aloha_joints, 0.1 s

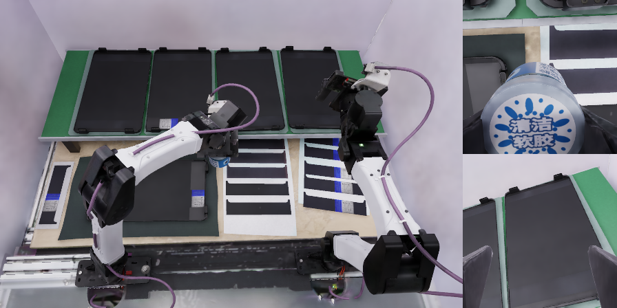R joints -1 63 50 10 10 14, 395 -334 305, 98 -20 -7, -21 -95 -22, 90. L joints -49 108 90 -47 -19 -42, 311 3 115, 49 -8 -86, -6 -100 6, 67. Camera -180 19 963, 49 -6 -87, -6 -100 3
[-0.849, 1.887, 1.570, -0.820, -0.332, -0.729, 0.74, -0.024, 1.096, 0.867, 0.173, 0.179, 0.239, 1.00]

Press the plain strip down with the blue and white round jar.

[-0.934, 2.151, 1.875, -0.938, -0.410, -0.836, 0.34, -0.024, 1.096, 0.867, 0.173, 0.179, 0.239, 1.00]
